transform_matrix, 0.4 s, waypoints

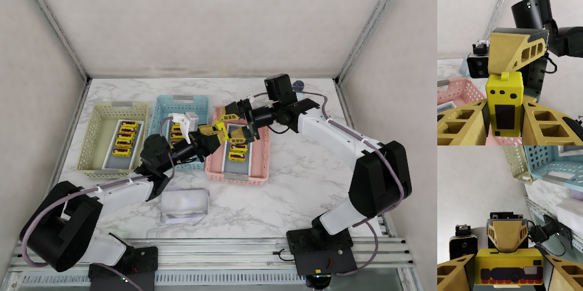R 293 -29 250, -7 96 -26, -38 -26 -89, 60. L 283 -13 252, 41 -91 9, -83 -33 45, 25. Camera -118 41 856, 50 -7 -86, -11 -99 1
right matrix: 0.922 -0.382 -0.067 0.293 -0.039 -0.264 0.964 -0.029 -0.386 -0.886 -0.258 0.250; gripper: 0.060
left matrix: 0.383 -0.830 0.406 0.283 0.257 -0.326 -0.910 -0.013 0.887 0.452 0.089 0.252; gripper: 0.025

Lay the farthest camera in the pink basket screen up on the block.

right matrix: 0.922 -0.381 -0.067 0.293 -0.039 -0.264 0.964 -0.029 -0.385 -0.886 -0.258 0.250; gripper: 0.082
left matrix: 0.385 -0.829 0.406 0.283 0.258 -0.326 -0.910 -0.013 0.886 0.455 0.089 0.252; gripper: 0.017
